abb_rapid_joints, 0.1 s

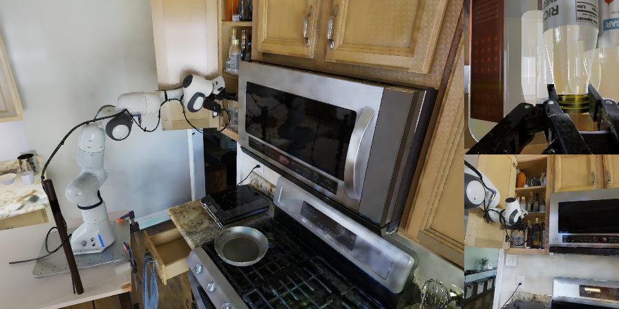R joints -24 16 41 -84 0 163 -11, 803 178 680, 86 32 -40, -35 94 1, 34. Camera 237 -1375 1078, 30 86 -41, 94 -33 0
MoveAbsJ [-24.1,16.3,41.3,-84.2,0.1,162.7,-11.3], vmax, fine, tool0;
g_MoveTo 34.1;

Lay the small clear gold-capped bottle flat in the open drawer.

MoveAbsJ [-32.1,9.1,46.8,-89.4,10.2,161.3,-17.7], vmax, fine, tool0;
g_MoveTo 0.0;
